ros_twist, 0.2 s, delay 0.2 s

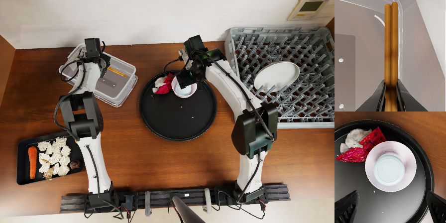R 459 -83 148, 30 11 -95, 35 -94 0, 87. L 611 318 55, 55 15 -82, 78 -45 43, 14. Camera 26 34 897, 36 -2 -93, -5 -100 0

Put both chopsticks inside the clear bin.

right_twist: {linear: {x: 0.001, y: -0.001, z: -0.001}, angular: {x: 0.00, y: 0.00, z: 0.00}}
right_gripper: {position: 0.087}
left_twist: {linear: {x: 0.000, y: 0.002, z: 0.003}, angular: {x: 0.00, y: 0.00, z: 0.00}}
left_gripper: {position: 0.000}
